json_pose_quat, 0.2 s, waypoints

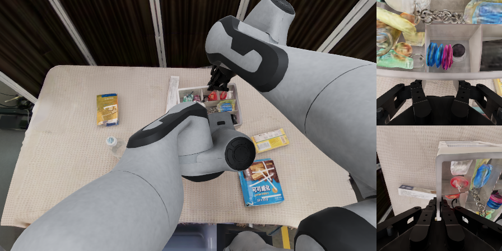R 545 -82 239, -4 35 -94, -98 -17 -2, 5. L 384 -91 149, 41 8 -91, 19 -98 -1, 53. Camera 146 -14 849, 37 1 -93, 5 -100 1
{"right": {"position": [0.545, -0.082, 0.239], "rotation": [0.124, -0.754, 0.632, 0.129], "gripper": 0.005}, "left": {"position": [0.384, -0.091, 0.149], "rotation": [0.023, -0.973, -0.093, -0.211], "gripper": 0.053}}

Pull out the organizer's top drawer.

{"right": {"position": [0.536, -0.084, 0.229], "rotation": [0.111, -0.752, 0.636, 0.134], "gripper": 0.000}, "left": {"position": [0.328, -0.103, 0.153], "rotation": [0.020, -0.973, -0.096, -0.209], "gripper": 0.062}}
